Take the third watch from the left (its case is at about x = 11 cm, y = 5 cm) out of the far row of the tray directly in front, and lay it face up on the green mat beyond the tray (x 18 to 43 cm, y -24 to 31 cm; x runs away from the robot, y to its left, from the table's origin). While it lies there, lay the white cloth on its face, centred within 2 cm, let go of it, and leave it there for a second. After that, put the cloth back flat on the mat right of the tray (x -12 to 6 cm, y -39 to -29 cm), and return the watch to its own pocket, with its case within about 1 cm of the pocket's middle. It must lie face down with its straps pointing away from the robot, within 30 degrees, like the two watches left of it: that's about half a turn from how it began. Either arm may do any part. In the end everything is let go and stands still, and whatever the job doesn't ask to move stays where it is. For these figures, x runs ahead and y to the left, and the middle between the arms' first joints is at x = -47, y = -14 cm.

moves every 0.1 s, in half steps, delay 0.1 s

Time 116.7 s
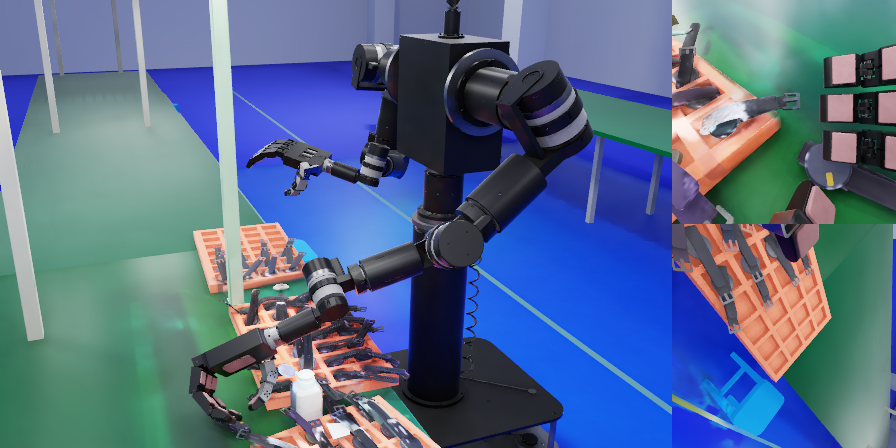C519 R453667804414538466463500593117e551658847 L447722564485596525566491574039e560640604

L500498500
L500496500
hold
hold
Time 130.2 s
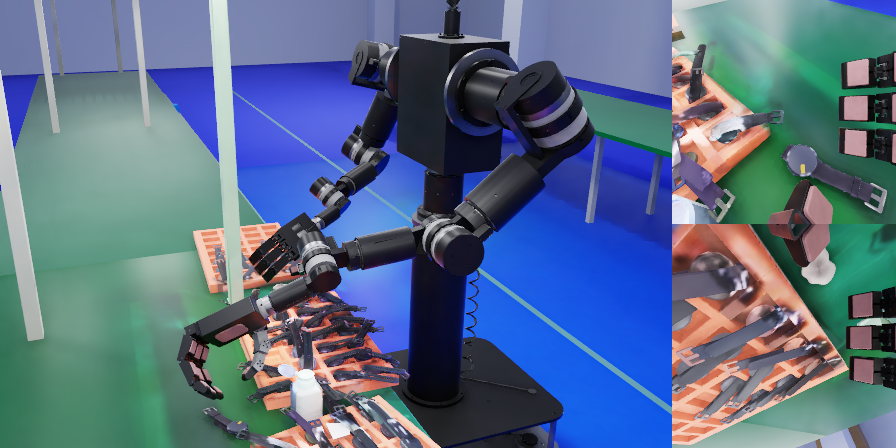C519 R455719746499586449402489485070e532657854 L443708571485596525566491575061e559640615

R500504500
R500504500
R500504500
R500506500
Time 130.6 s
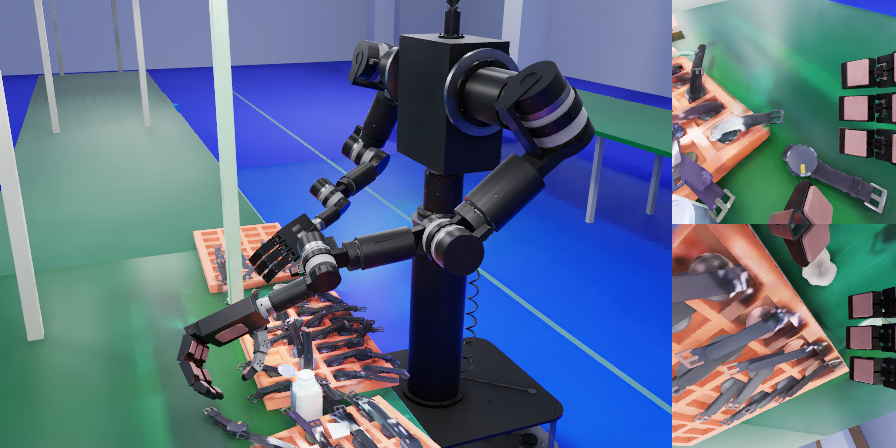C519 R455720746499586449402489485070e532657853 L443708571485596525566491575061e559640615

R500506500
R500504500
R500504500
R500506500
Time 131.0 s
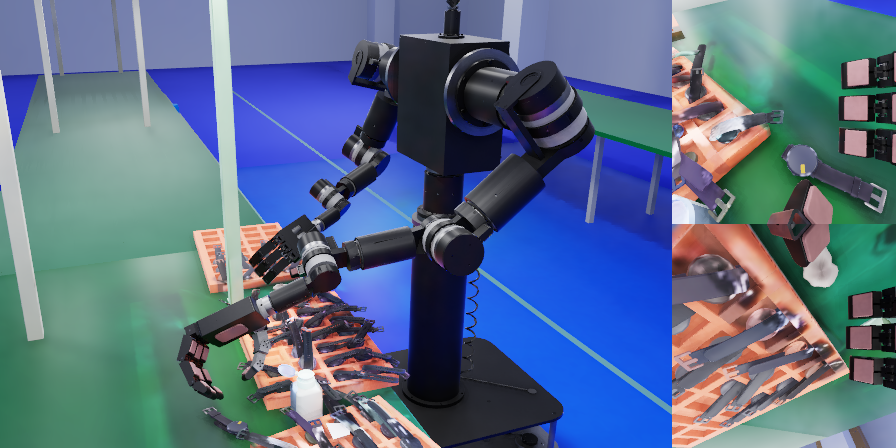C519 R455721746499586449402489485070e533657853 L443708571485596525566491575061e559640615

R500506500
R500504500
R500504500
R500506500
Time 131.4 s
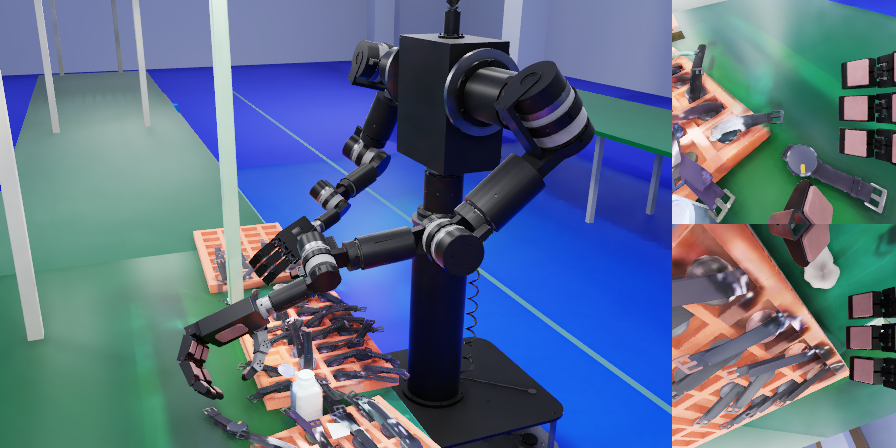C519 R455722746499586449402489485070e533658852 L443708571485596525566491575061e559640615

R500506500
R500506500
R500504500
R500504500
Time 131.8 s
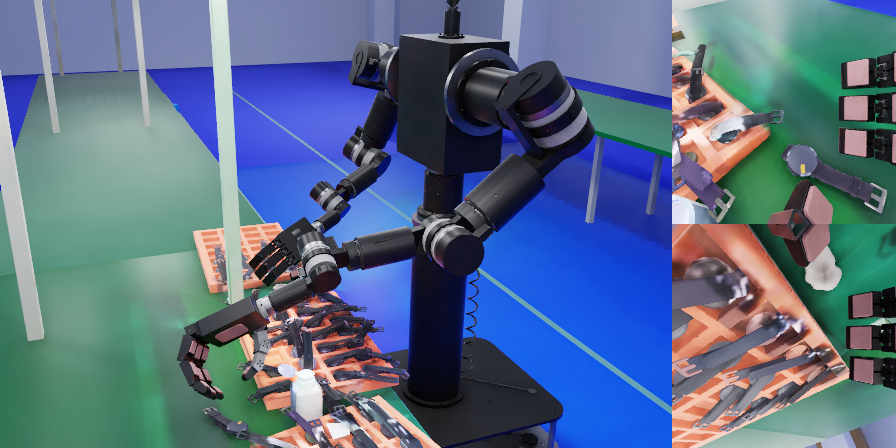C519 R455723746499586449402489485070e533658852 L443708571485596525566491575061e559640615

R500506500
R500506500
R500504500
R500504500
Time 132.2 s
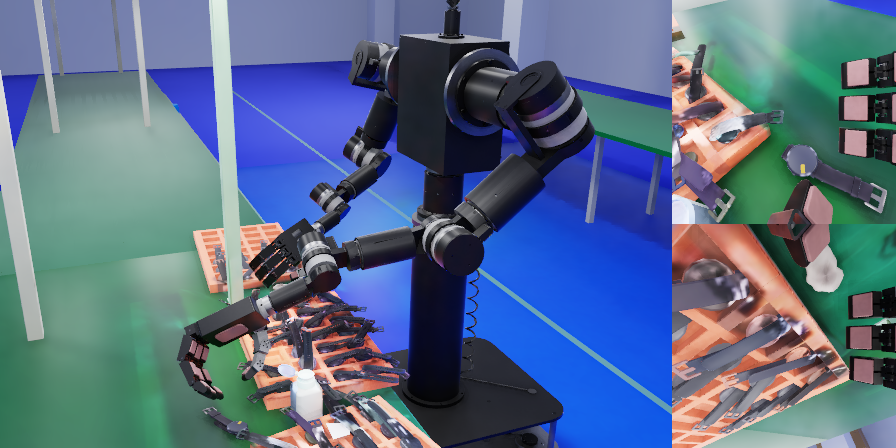C519 R455724746499586449402489485070e534658851 L443708571485596525566491575061e559640615

R500506500
R500506500
R500504500
R500504500
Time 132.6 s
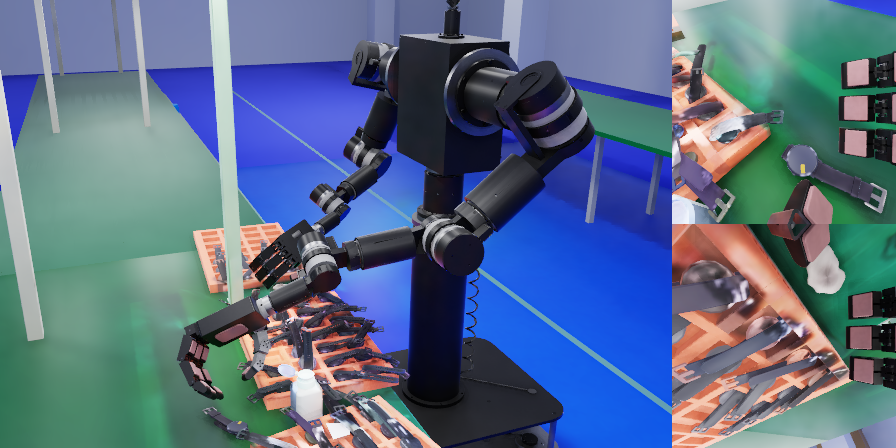C519 R455725746499586449402489485070e534658851 L443708571485596525566491575061e559640615

R500506500
R500506500
R500504500
R500504500
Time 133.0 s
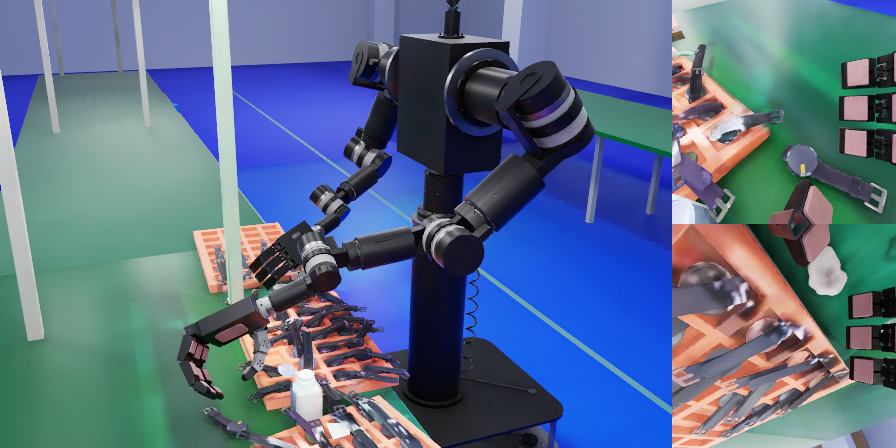C519 R454726746499586449402489485070e534658850 L443708571485596525566491575061e559640615

R500504500
R500504500
R500504500
R500504500
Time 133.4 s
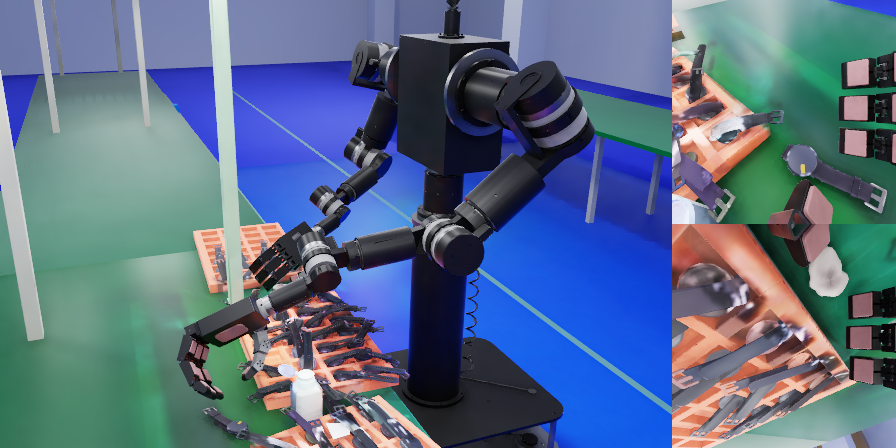C519 R454727746498586449402489485070e534658850 L443708571485596525566491575061e559640615

R500506500
R500500500
R500500500
hold
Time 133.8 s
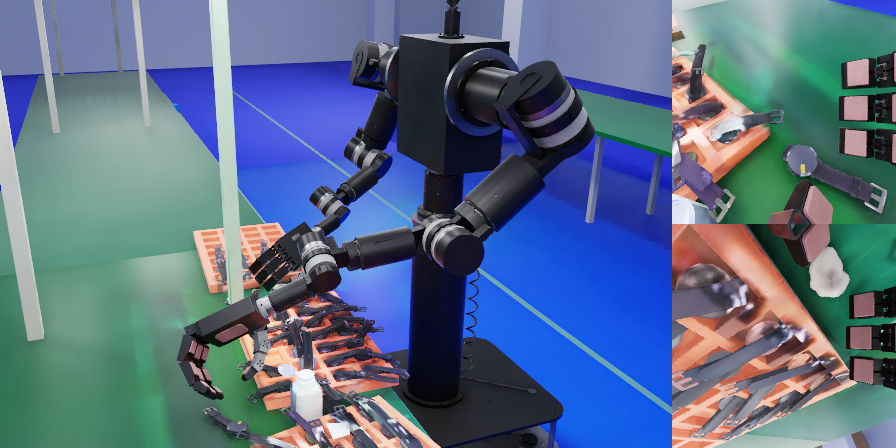C519 R454727746499586449402489485070e534658849 L443708571485596525566491575061e559640615

hold
R498500500500500500492
R498500498500500500492
R498502498500500500493
R496502499500500500491
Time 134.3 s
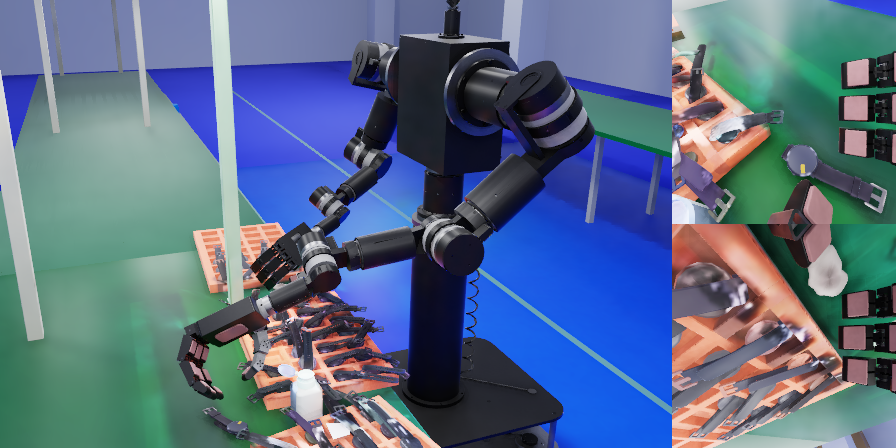C519 R454728746499586449402490485053e534658849 L443708571485596525566491575061e559640615

R496502499500500500493
R500502500498500500491
R500500500
hold
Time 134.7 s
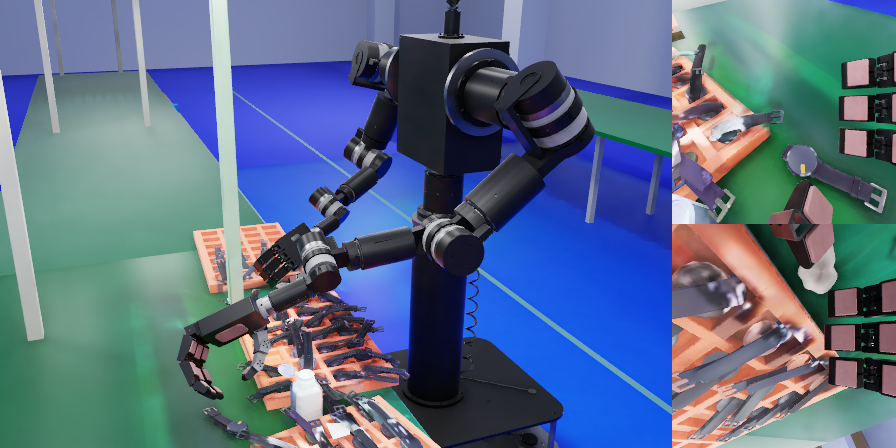C519 R454728745498586448402489485045e534658849 L443708571485596525566491575061e559640615

hold
hold
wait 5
R502500500502502502513
R502498502502502502513
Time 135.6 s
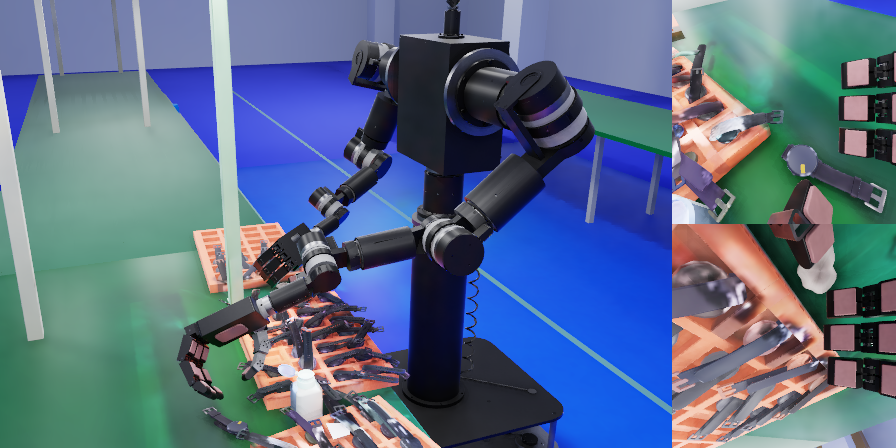C519 R454728745498586449402489486050e534658849 L443708571485596525566491575061e559640615

R504496501500502502500
R502496502503502504500
R504498501
R502498502503504504506
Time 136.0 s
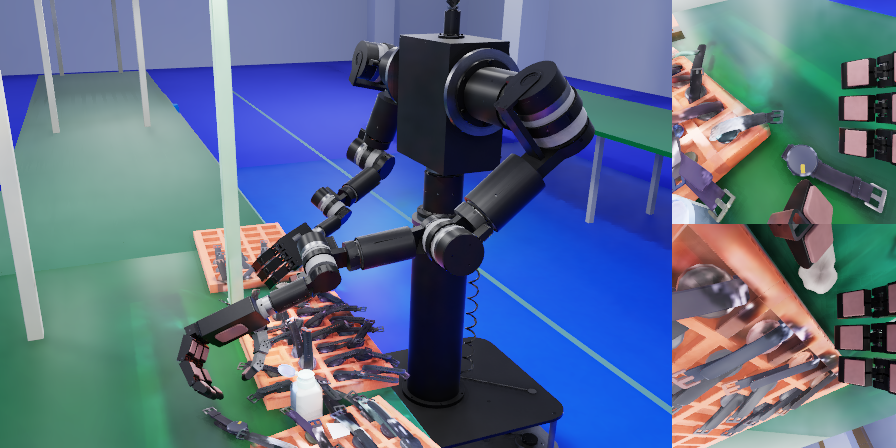C519 R454727746496586449402488487058e538658847 L443708571485596525566491575061e559640615

R502500502503504506506
R506500501503504504500
R505500503503504504500
R505498503503504504500
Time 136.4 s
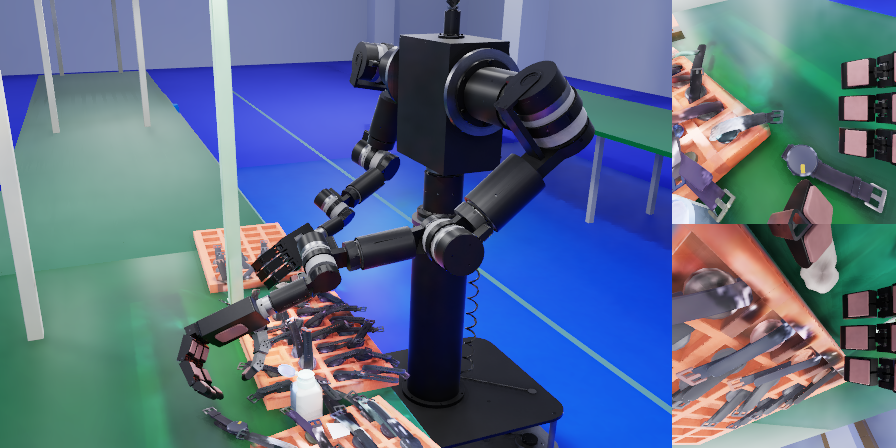C519 R455727746492587451402484489064e542659844 L443708571485596525566491575061e559640615

R505500503505506503500
R506500501503506506500
R506500501
R505502503505504503500
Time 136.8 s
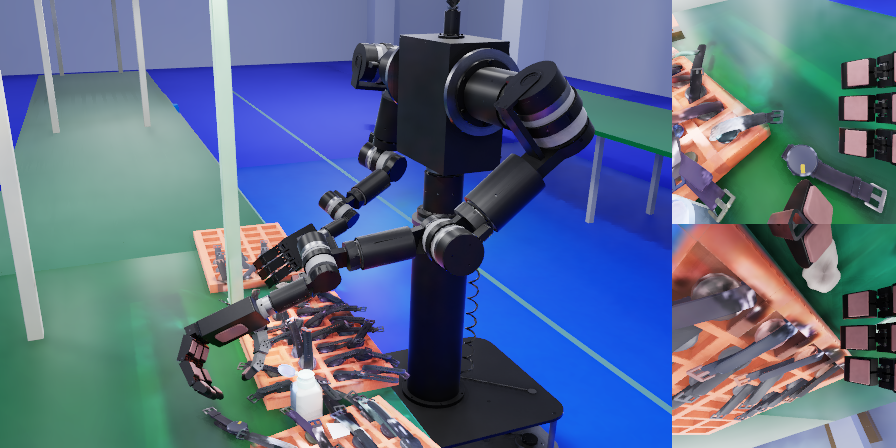C519 R456727747487587453402482492064e548658840 L443708571485596525566491575061e559640615

R503500504507506507500
R505502503505508507500
R505502503505508507500
R505502503503506506500
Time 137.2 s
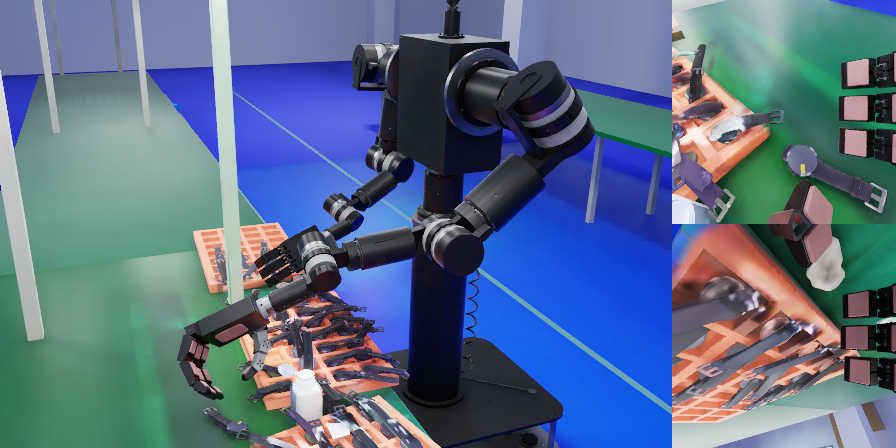C519 R456726747480588458403476496064e553658835 L443708571485596525566491575061e559640615

R504504501
R500506500
R498506500
hold
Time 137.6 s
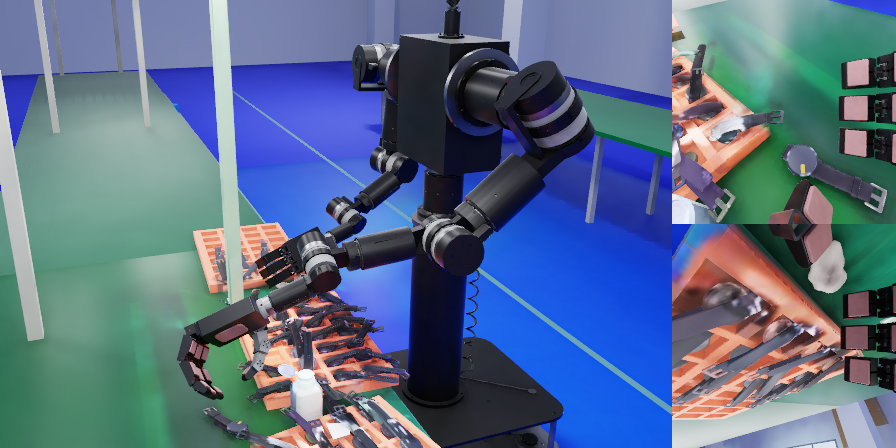C519 R456727747479588458403475497064e555658832 L443708571485596525566491575061e559640615

R500502502
R500504502
R500504500
R500500500
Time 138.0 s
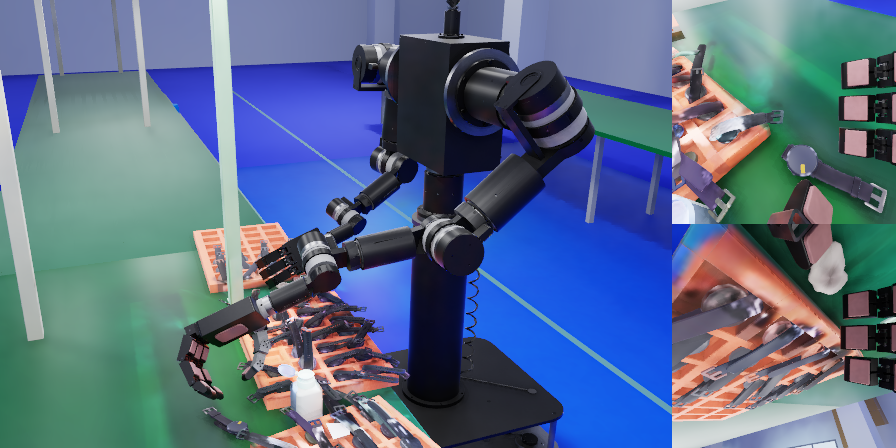C519 R456728747479588458403475497064e555658832 L443708571485596525566491575061e559640615

R500500500
hold
hold
R500502500500500498492
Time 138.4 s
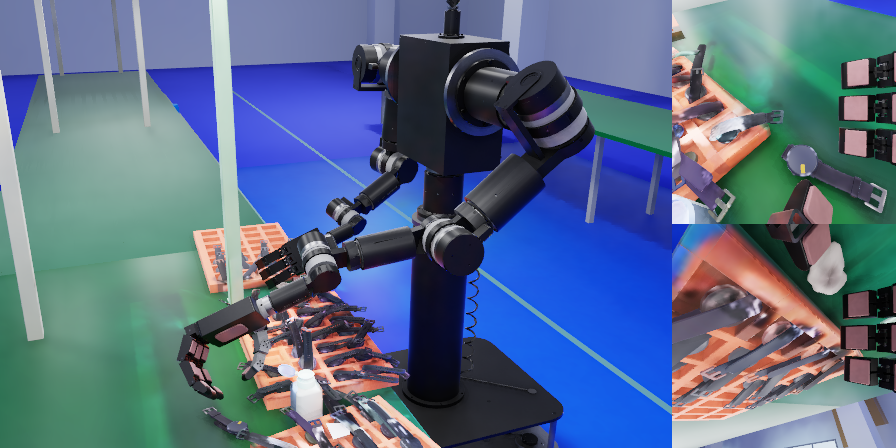C519 R456728747479588458403475497064e555658832 L443708571485596525566491575061e559640615

R498502500499500494492
R496502501501500494493
R496502501501500494491
R498502500499500496495
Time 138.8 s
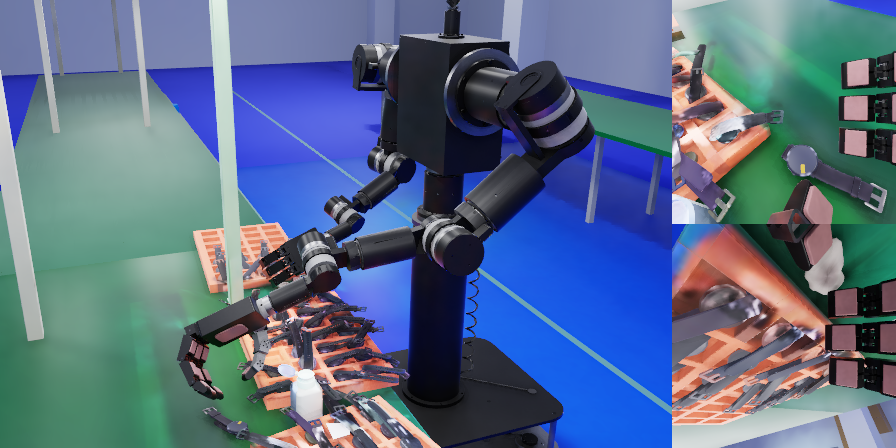C519 R456729747483589458402480497048e553658833 L443708571485596525566491575061e559640615

R500500500500500500493
hold
hold
hold
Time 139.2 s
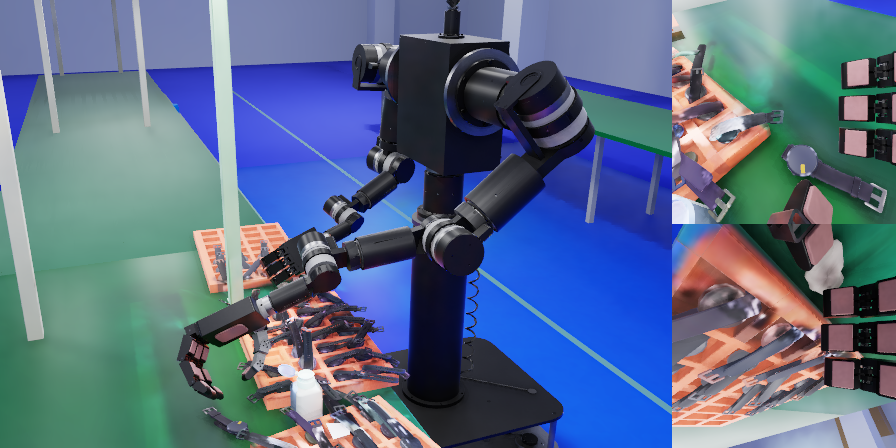C519 R456729747483589458402480497041e552658834 L443708571485596525566491575061e559640615

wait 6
R500498500500500498500
R500496500497500494500
R500496500
R500496500497500496500
R500496500497500494500
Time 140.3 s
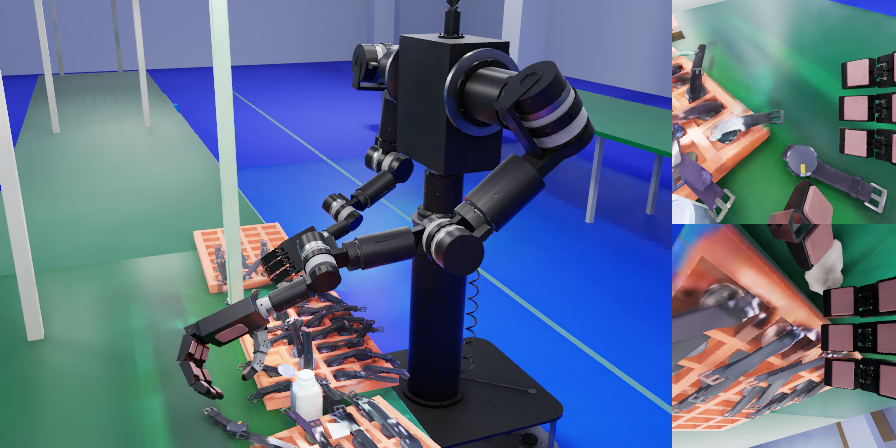C519 R456728747486589456402483497041e551658836 L443708571485596525566491575061e559640615

R500494500497500494500
R500494500
R500494500497500496500
R502496500497500494500
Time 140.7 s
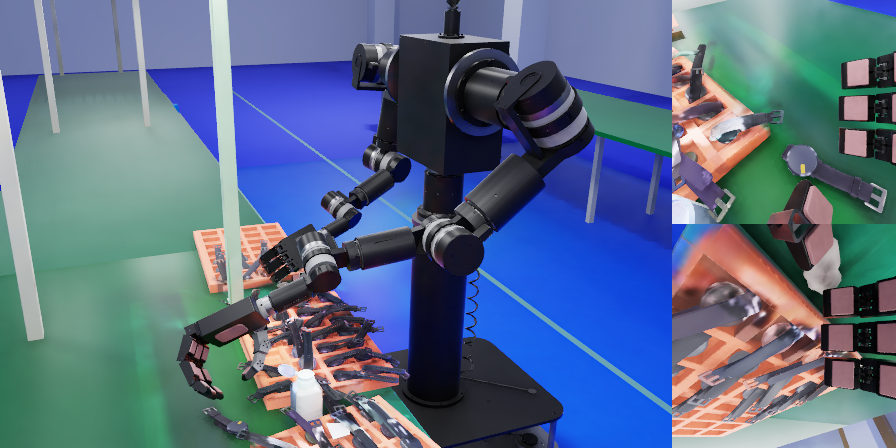C519 R456727747489588454401486498041e549658838 L443708571485596525566491575061e559640615

R500496502499500494500
hold
R502498500
R506498499497500496500
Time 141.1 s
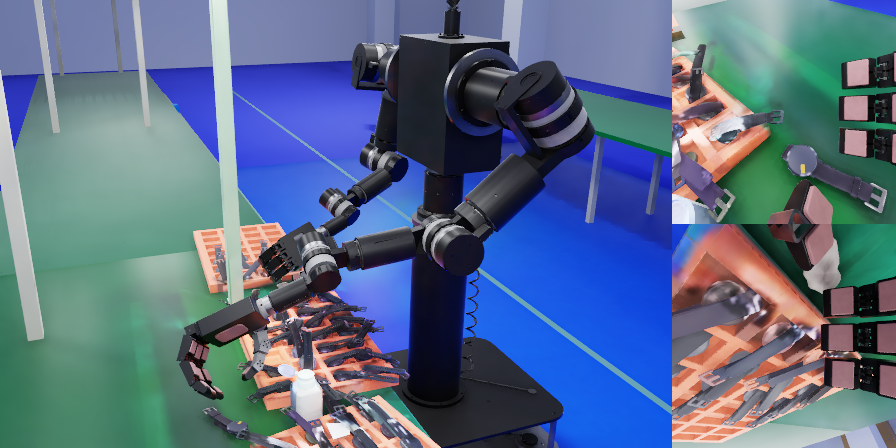C519 R456726747491588454401488498041e548659840 L443708571485596525566491575061e559640615

R506498499
R504498499498500498500
R506498499497500496500
R504500501
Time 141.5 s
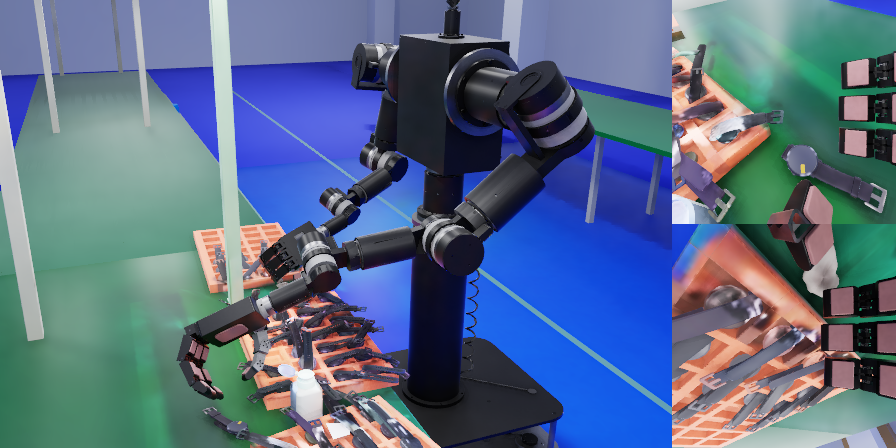C519 R457726747493587452400491498041e548659841 L443708571485596525566491575061e559640615

R504498499499500496500
R506498499
R504498499498500498500
R506500501497500496500
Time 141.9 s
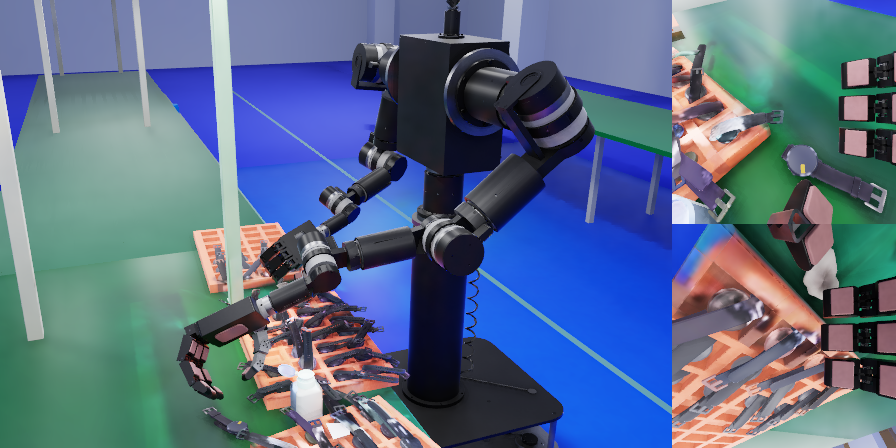C519 R458726747494587451400493498041e547658842 L443708571485596525566491575061e559640615

R506500501
R504498499499500496500
R506498499
R504498499497500496500
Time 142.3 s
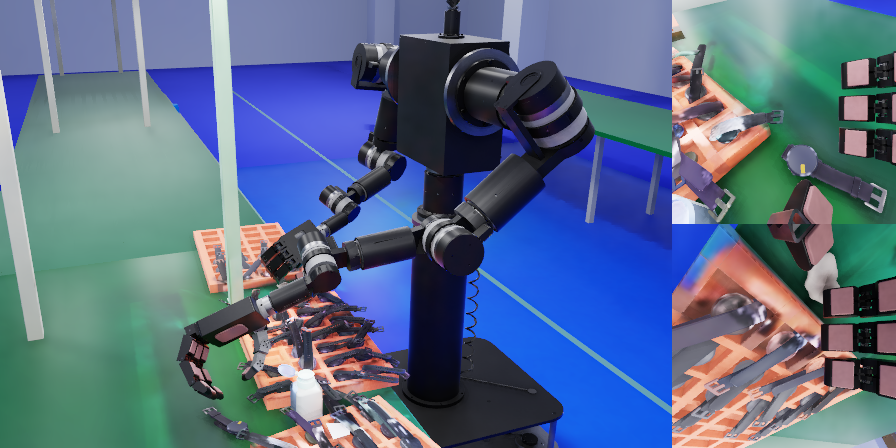C519 R459725747496587451400495498041e547658843 L443708571485596525566491575061e559640615

R506500499
R506498501
R506498499499500496500
R502502500
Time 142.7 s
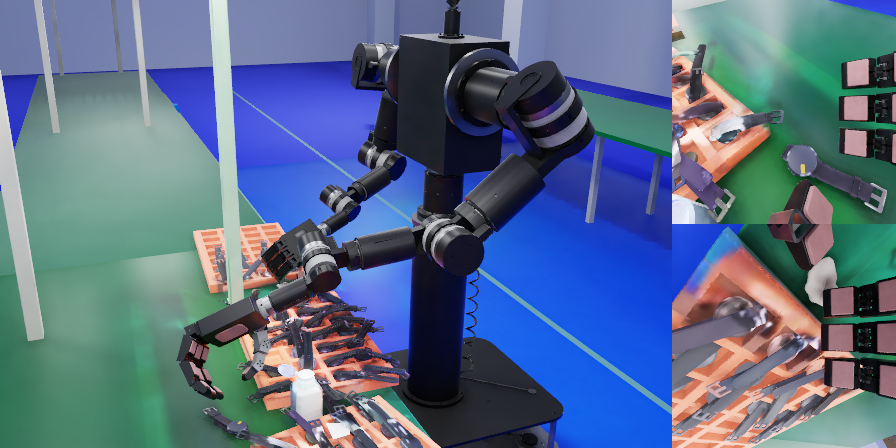C519 R460725747498586449400497499041e546658844 L443708571485596525566491575061e559640615

R500504500
R502504500
R502502500
R500502500
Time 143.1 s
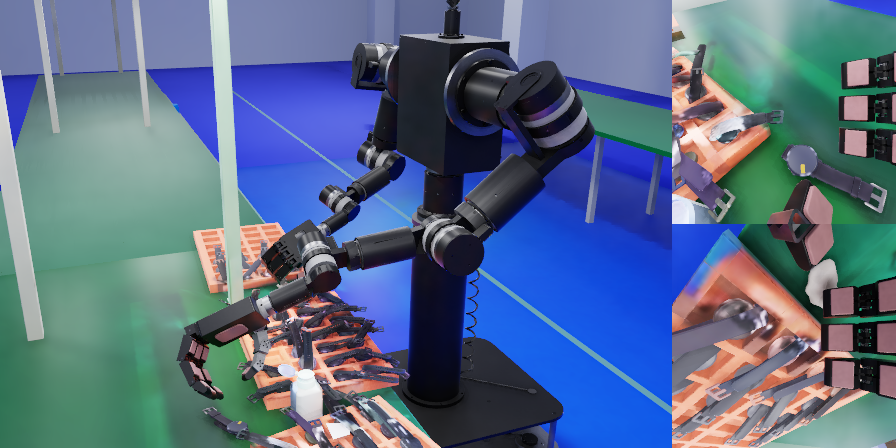C519 R460726747499586449400497499041e546658844 L443708571485596525566491575061e559640615

R500504500
R502504500
R502504502
R500504502
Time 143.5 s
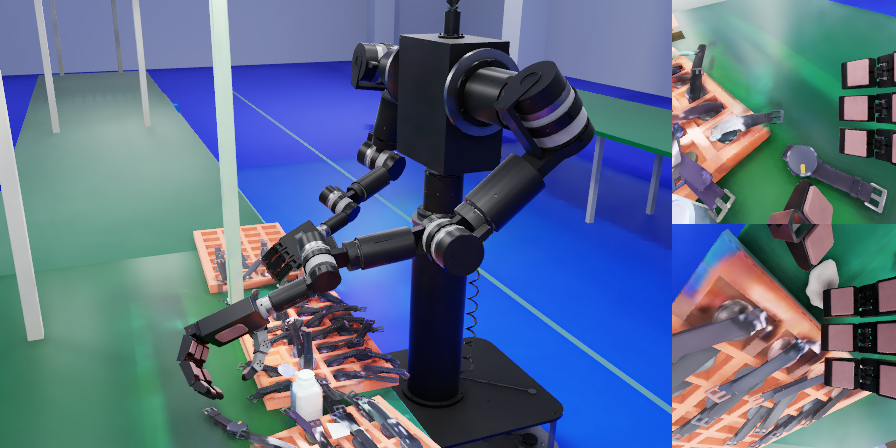C519 R460727747498586449400497498041e546658844 L443708571485596525566491575061e559640615

R500504500
hold
R502502500
R502504500
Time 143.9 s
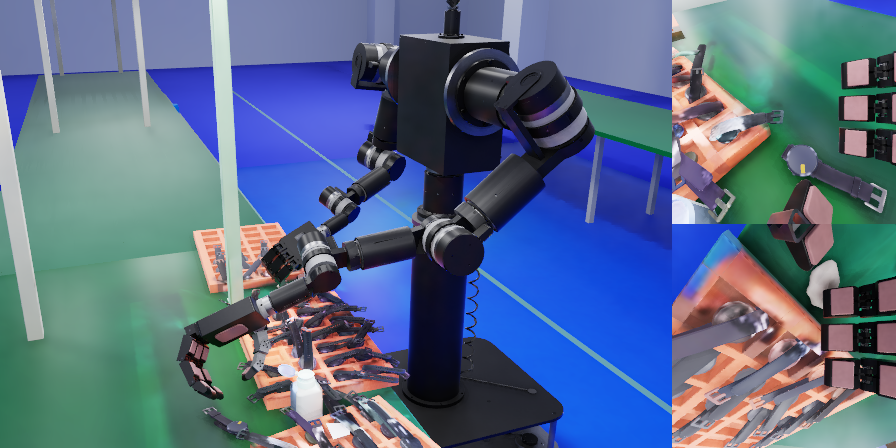C519 R460727747498586449400497498041e546658844 L443708571485596525566491575061e559640615

R500504500
R500504500
R500500500
R500500500
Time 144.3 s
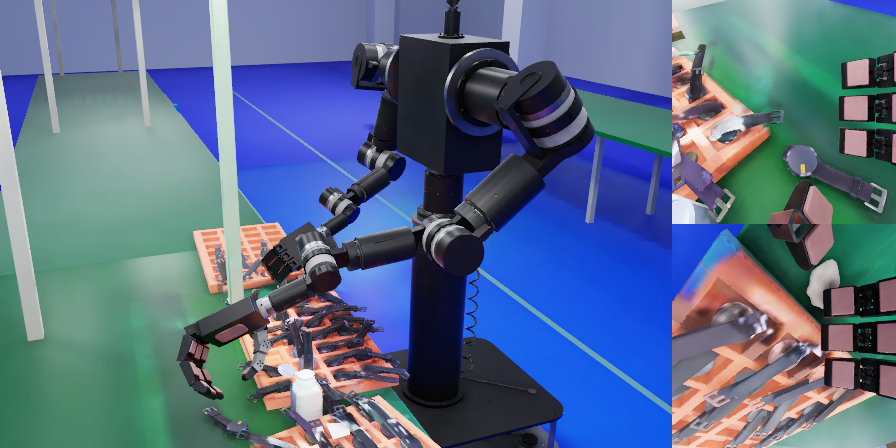C519 R460728747498586449400497499041e546658843 L443708571485596525566491575061e559640615

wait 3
R504500497
R506500497
R506500497
R504500497
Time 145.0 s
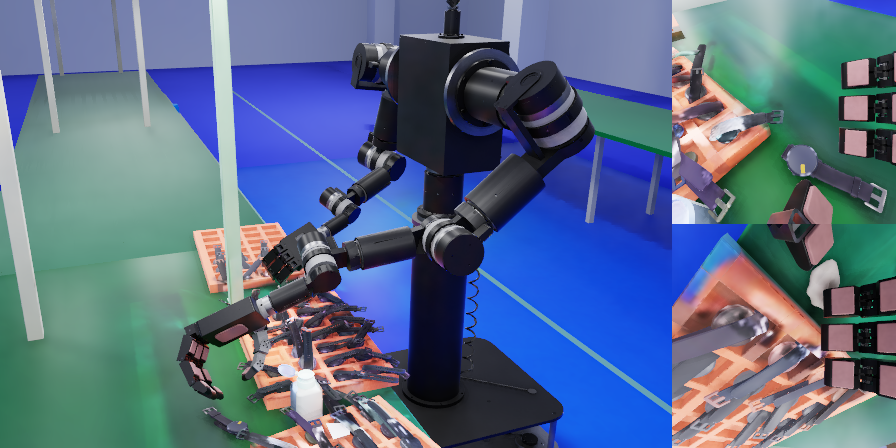C519 R461728746499586450400498499041e546658843 L443708571485596525566491575061e559640615

R504500497
R504500497
R504500497
R506500497
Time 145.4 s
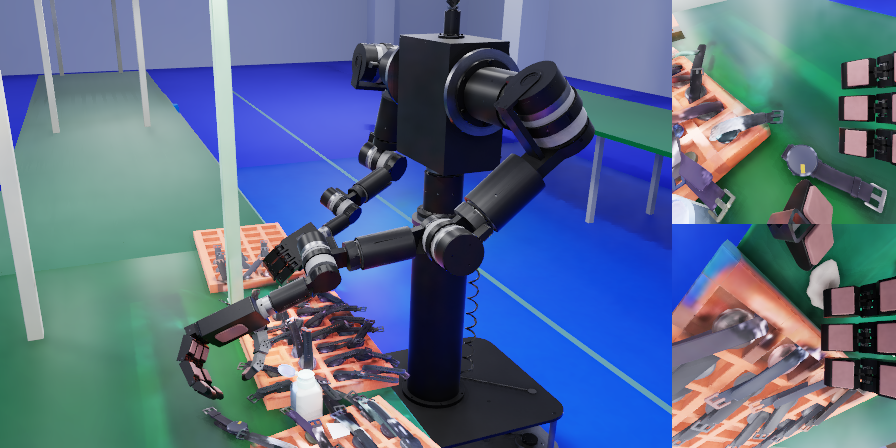C519 R461728746499586449400498499041e547658842 L443708571485596525566491575061e559640615

R504500497
R504500497
R504500497
R504500497
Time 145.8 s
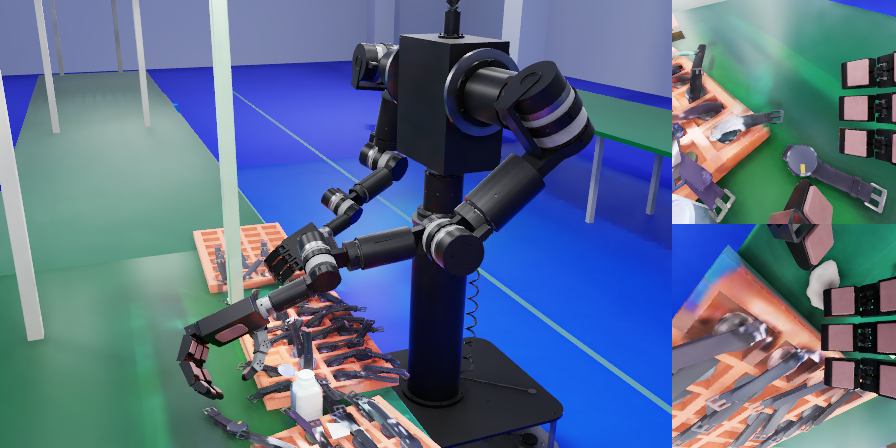C519 R462728745499586449400498499041e548658842 L443708571485596525566491575061e559640615

R504500497
R504500497
R504500497
hold
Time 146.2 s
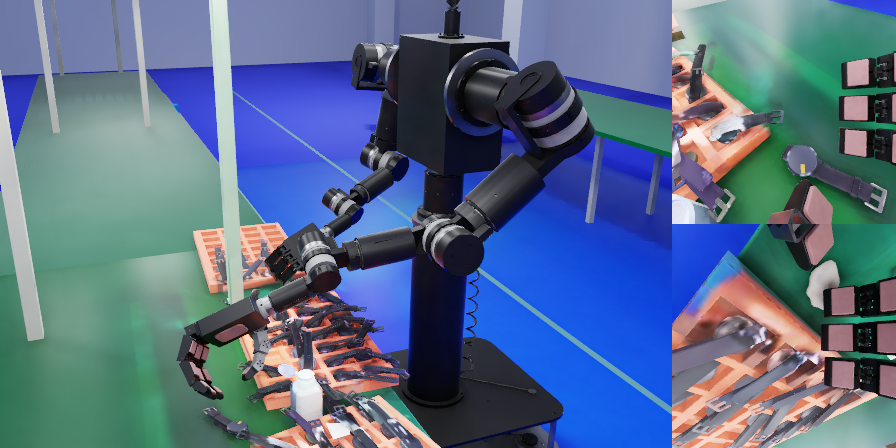C519 R463728744499586449400498499041e549658841 L443708571485596525566491575061e559640615

hold
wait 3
R508500497498500500500
R513502494494500501500
R521502493492500499500
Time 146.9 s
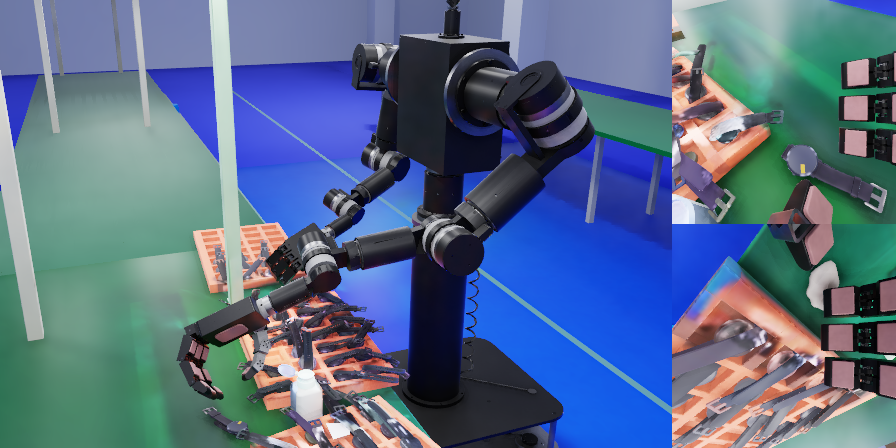C519 R465728744498585448400497498041e551658841 L443708571485596525566491575061e559640615

R525502492490500500500
R518502495494500499500
R516502498494500499500
R519500493492500501500
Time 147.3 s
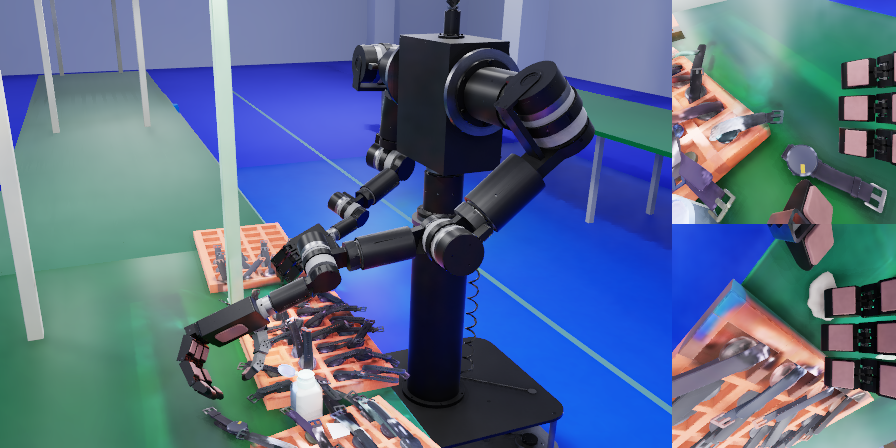C519 R469728742499582442400497498041e554657840 L443708571485596525566491575061e559640615

R521502495494500499500
R514502496
R510504497496500501500
R513504494494500501500
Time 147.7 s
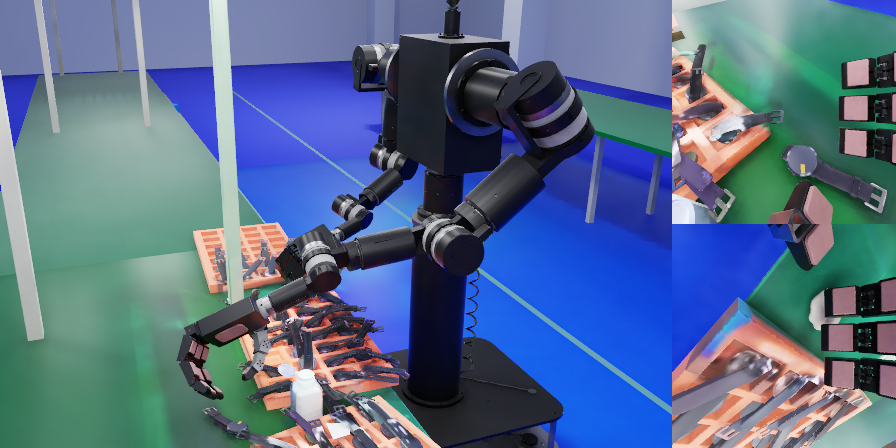C519 R472728741499579439400497499041e557657840 L443708571485596525566491575061e559640615

R516504496494500499500
R514504496494500499500
R510504497
R510504497496500501500
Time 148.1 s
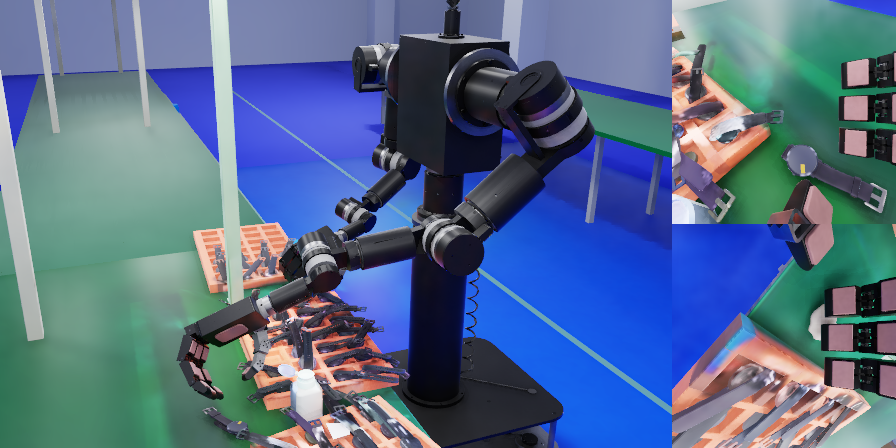C519 R475729740499577436400498499041e559656839 L443708571485596525566491575061e559640615

R510504497
R510504499498500498500
R508502499496500499500
R508504499
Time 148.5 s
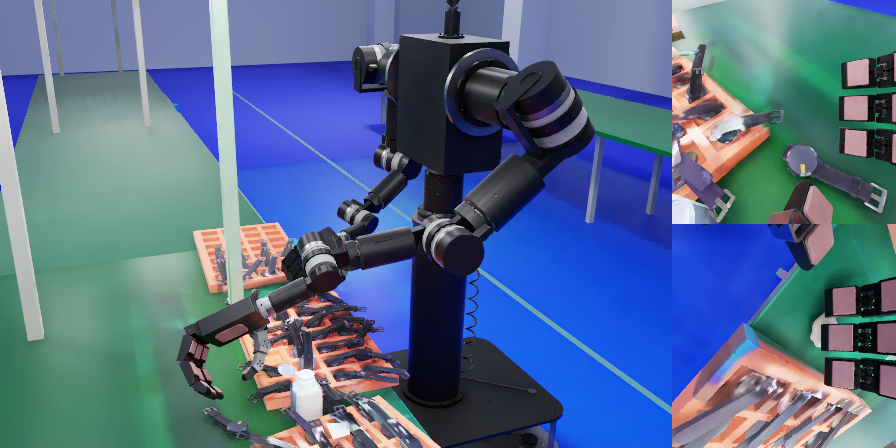C519 R476730740499575434400498499041e560656838 L443708571485596525566491575061e559640615

R506504497
R506502497498500500500
R506502499
R506502499498500498500
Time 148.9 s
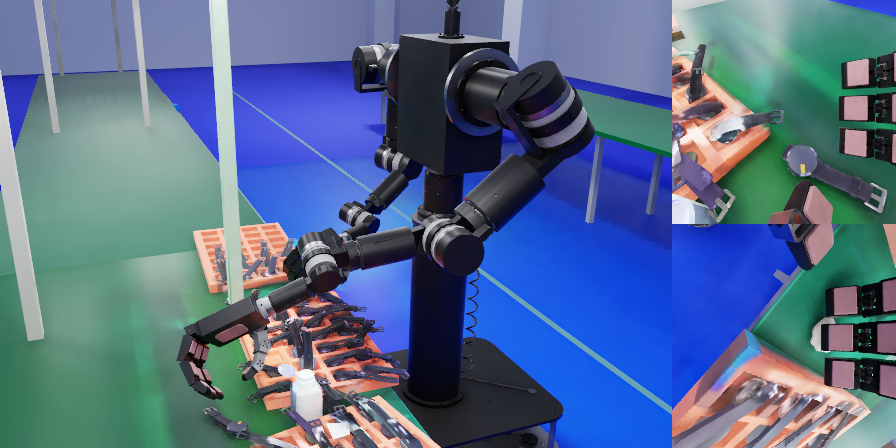C519 R477730739499574433400497499041e561656838 L443708571485596525566491575061e559640615

R506500497
R506500497498500500500
R506500499
R504502499498500500500
